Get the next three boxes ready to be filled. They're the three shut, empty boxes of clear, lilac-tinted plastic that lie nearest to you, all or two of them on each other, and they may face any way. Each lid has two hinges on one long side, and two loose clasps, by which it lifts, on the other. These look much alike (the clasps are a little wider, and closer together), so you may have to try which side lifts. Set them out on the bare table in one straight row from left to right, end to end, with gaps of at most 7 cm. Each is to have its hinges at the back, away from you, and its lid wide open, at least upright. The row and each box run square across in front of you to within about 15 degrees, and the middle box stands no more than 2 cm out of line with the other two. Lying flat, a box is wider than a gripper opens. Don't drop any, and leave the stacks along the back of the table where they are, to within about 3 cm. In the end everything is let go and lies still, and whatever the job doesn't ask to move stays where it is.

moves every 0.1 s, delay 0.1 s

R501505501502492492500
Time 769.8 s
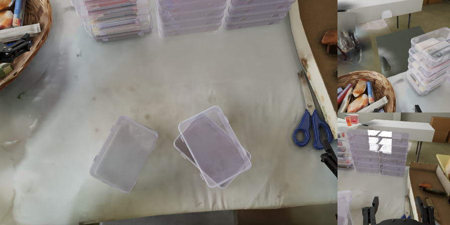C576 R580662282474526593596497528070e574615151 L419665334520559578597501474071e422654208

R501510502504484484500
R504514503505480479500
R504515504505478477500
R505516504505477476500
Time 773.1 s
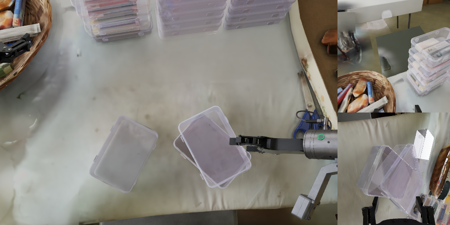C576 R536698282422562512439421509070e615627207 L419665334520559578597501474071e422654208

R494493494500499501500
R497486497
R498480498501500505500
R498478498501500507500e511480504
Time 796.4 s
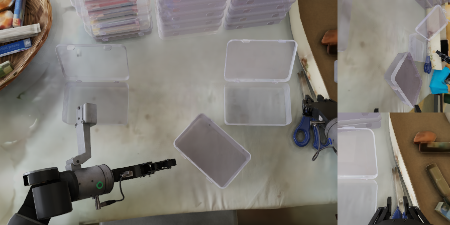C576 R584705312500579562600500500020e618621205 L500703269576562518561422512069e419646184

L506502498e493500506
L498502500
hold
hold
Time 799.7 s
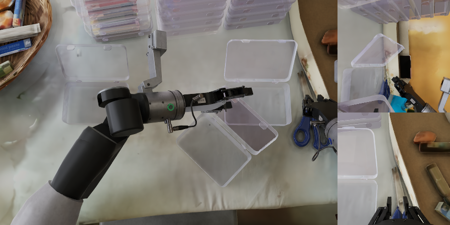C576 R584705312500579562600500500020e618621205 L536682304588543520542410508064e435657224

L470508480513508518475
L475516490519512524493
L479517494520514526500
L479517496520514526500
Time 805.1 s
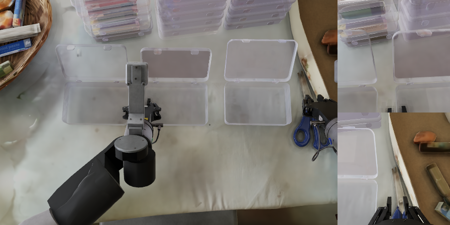C576 R584705312500579562600500500020e618621205 L484716312500579561600500500021e427656217

hold
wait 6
L500484499
L500469499
L486461501501500493500
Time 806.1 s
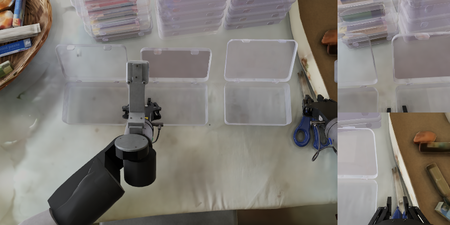C576 R584705312500579562600500500020e618621205 L484710312499579561600501500021e424655216

L470462501501500488500
L448464501501499486500e456482471
L442466500501499484500e453474466
L445474499501498487500
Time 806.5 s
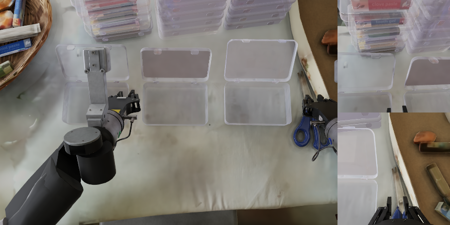C576 R584705312500579562600500500020e618621205 L470696312518577561598478499021e412650209

L455480500501499490500
L476490499500499495500
L488496500
hold
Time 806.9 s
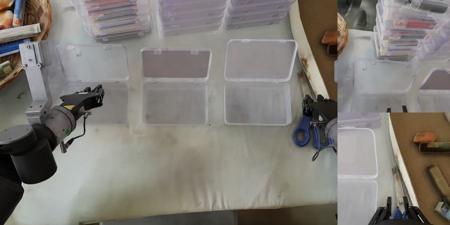C576 R584705312500579562600500500020e618621205 L459691312523575562596471500021e402643203

hold
hold
hold
hold
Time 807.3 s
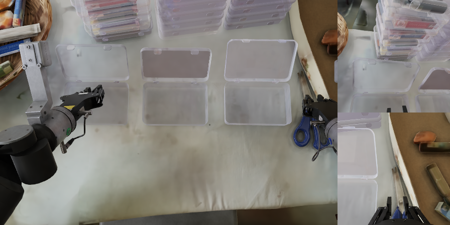C576 R584705312500579562600500500020e618621205 L459690312523575562596470500021e402643203

hold
hold
hold
hold
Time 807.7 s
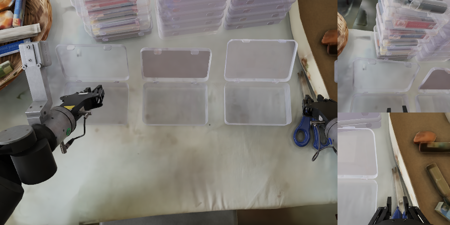C576 R584705312500579562600500500020e618621205 L459690312523575562596470500021e402643203

hold
hold
hold
hold
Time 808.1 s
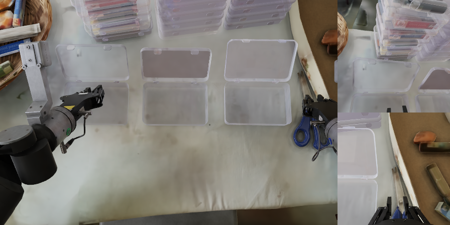C576 R584705312500579562600500500020e618621205 L459690312523575562596470500021e402643203

done
